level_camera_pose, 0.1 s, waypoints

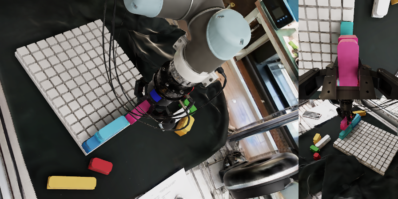R 263 630 283, 0 100 0, 69 0 -72, 32. Camera 768, 37 83 42, 91 -41 0
R566658321500600500569500428032

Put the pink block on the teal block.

R565663322500600500565500424000
